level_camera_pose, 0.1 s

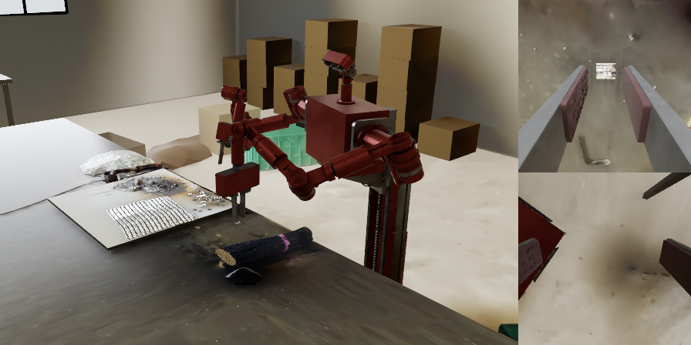R -126 758 2175, -19 98 -11, -84 -10 54, 94. L -70 765 1670, 0 100 1, 70 -1 71, 27. Camera 768, 0 34 94, 100 0 0
R468690794481598489416490554094 L483691667500600501570499571027

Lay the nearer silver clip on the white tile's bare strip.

L483694667500600501570499571030
